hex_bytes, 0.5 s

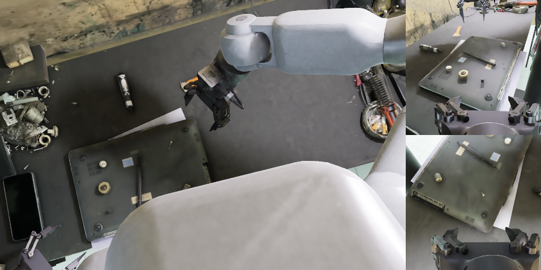R -10 1040 231, -29 92 -28, -68 1 73, 88. L -307 1040 -65, 61 57 54, 64 3 -76, 88. Camera 1125, 0 98 18, 100 0 0

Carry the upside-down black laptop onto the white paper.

8238077968008008000008558037BF800800800015
